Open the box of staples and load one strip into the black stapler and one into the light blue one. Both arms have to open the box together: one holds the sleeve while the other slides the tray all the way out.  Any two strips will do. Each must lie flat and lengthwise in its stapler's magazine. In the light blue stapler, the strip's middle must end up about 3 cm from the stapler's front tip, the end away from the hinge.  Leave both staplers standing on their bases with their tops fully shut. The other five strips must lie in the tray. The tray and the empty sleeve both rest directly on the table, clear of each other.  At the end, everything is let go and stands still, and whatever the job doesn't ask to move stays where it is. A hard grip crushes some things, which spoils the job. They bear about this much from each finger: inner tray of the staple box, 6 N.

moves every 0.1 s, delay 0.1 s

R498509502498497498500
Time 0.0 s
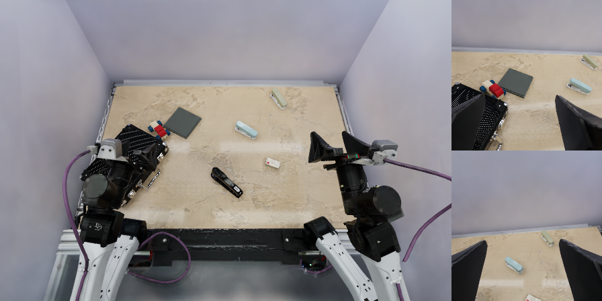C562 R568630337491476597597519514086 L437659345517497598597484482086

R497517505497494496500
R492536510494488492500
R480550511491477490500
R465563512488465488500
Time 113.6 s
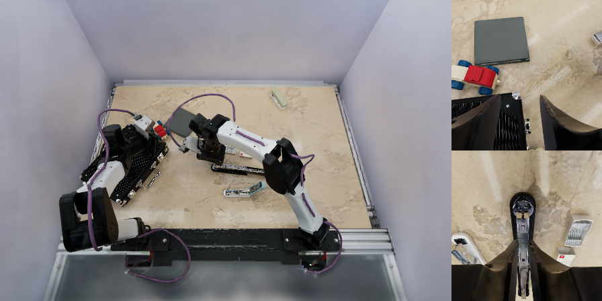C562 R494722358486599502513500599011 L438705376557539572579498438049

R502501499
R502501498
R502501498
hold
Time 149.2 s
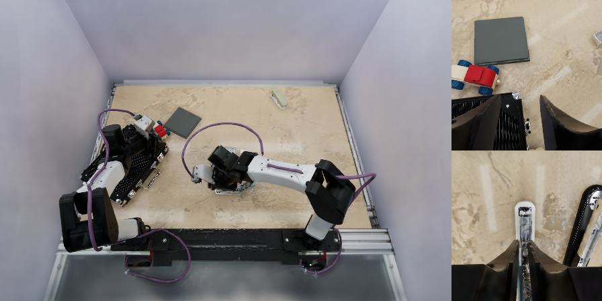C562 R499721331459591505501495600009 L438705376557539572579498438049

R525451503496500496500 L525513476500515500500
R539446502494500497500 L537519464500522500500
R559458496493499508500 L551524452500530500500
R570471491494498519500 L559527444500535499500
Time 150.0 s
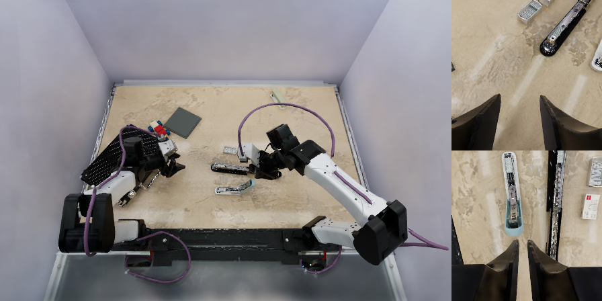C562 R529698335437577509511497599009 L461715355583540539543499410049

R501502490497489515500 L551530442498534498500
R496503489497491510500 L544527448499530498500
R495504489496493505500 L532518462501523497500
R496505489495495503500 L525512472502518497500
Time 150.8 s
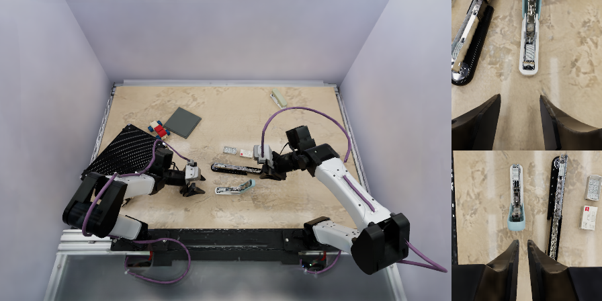C562 R531697334424565504502497600009 L481726336591541502502499400049

R500505496496500499500 L502503490499504498500
R500503498 L502504490498504498500
L501504491498504499500
L501503493498503499500
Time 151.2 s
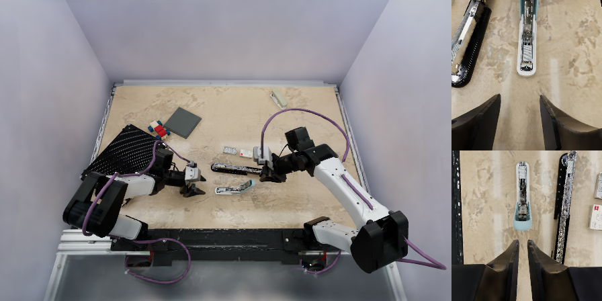C562 R531699332424565501502501600009 L482726335592540500500499400049

L501501496
L500500497
R500498501
R500498501
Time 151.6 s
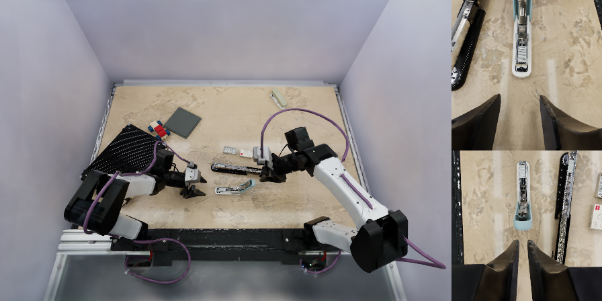C562 R531699332424565500502501600009 L482726333592538498498498400049

hold
R500498501
R500498501
R500498501
R499506501 L506505500
R499513501 L512508501
R499523501 L521512501500501500500
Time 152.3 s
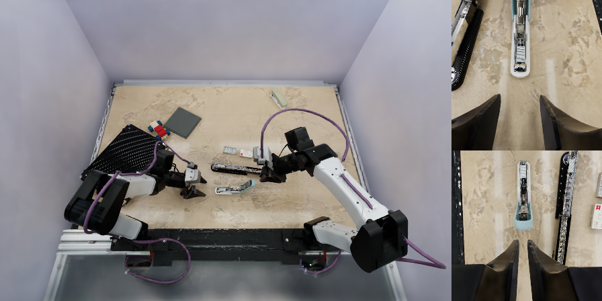C562 R531699332424565500502502600009 L483727332592539496497497400049

R500532501 L525512506
R499536501501499500500 L525508511503497500500
R498535504 L524503515505495500500
R497531505503499501500 L522499518505494499500
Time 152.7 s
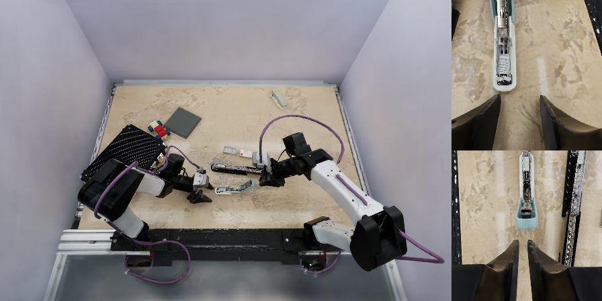C562 R531707331425566499502504600009 L489732329591539489491493401049

R497526506504499501500 L520499518504493500500
R497517505505499501500 L514499517503493500500
R498510505504499501500 L509499517502493501500
R498505504504499501500 L505499516502494501500
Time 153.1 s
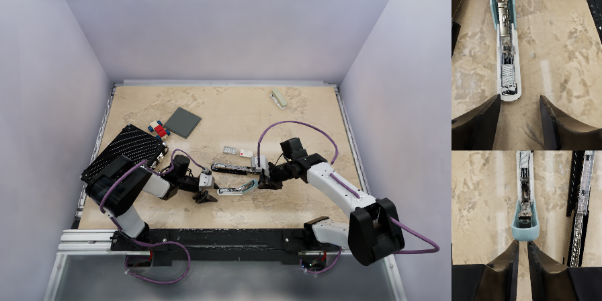C562 R531714331425566499501504600009 L494732329592538490491496400049

R500505503 L504499515502494501500
R500505501 L503499515502494502500
R500506501 L503499515502494502500
R501505500 L503499514502495501500
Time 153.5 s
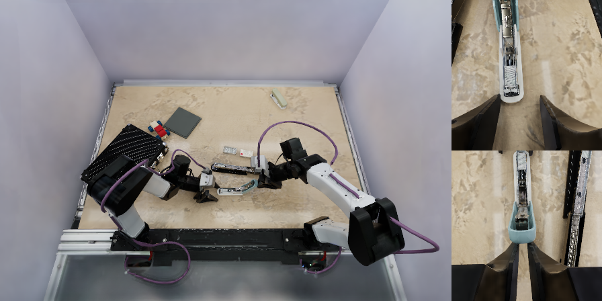C562 R530714332424565500501502600009 L495732330592538492493497400049

R500503501 L502499510501497501500
L501499505
L500499502
hold
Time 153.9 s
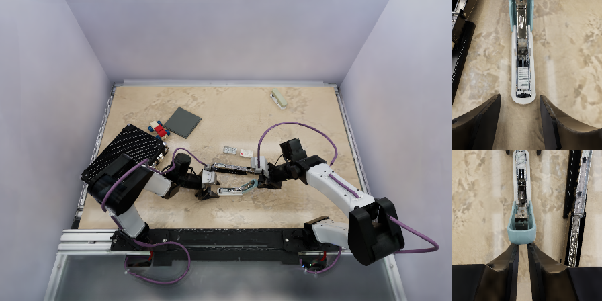C562 R530715332424565500501501600009 L495732333592540496497498400049

hold
hold
hold
hold
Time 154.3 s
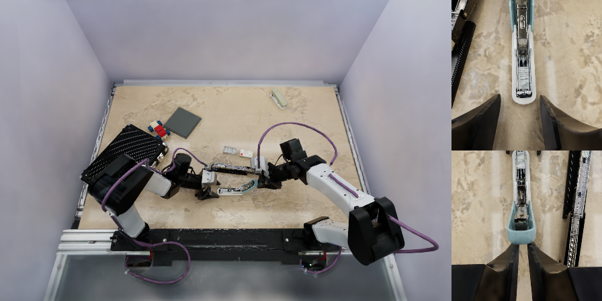C562 R530715332424565500501500600009 L495732333592540496497498400049

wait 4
L502499498500499499500
L505499497
L507498496500498499500
L508498496501497499500
L506498499502496499500
